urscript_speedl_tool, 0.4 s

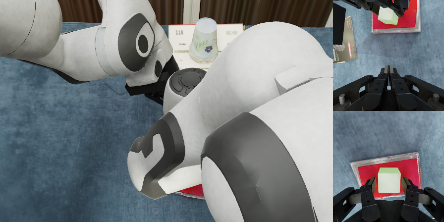R 39 877 419, 0 100 1, 93 0 -37, 47. L 36 832 552, 40 89 -22, -89 44 14, 1. Camera 911, 0 84 55, 100 0 0

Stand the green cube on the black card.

speedl(in_tool([-0.001, 0.001, 0.001, 0.01, -0.02, -0.01]), a=5) # right
rq_move(84) # right
speedl(in_tool([0.000, 0.000, 0.000, 0.00, 0.00, 0.00]), a=5) # left
rq_move(255) # left
